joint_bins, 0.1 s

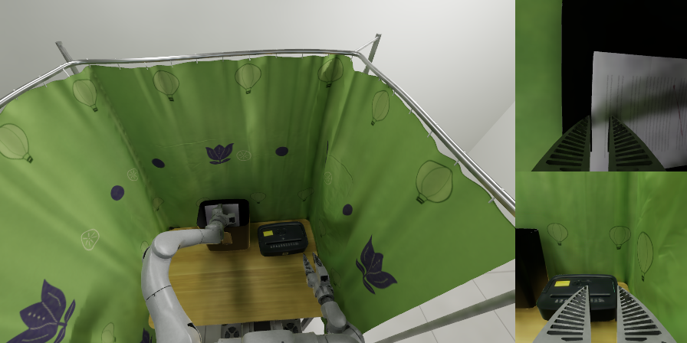R joints -133 -34 12 -153 34 -18 -23, 411 -258 304, 93 4 -36, 4 -100 1, 40. L joints -33 32 139 -95 -56 38 25, 763 213 274, 83 3 -55, -55 -2 -83, 26. Camera -51 27 1428, 69 -4 -72, -6 -100 -1

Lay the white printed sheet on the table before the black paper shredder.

128 128 128 128 128 128 128 86 127 128 128 128 128 128 127 57
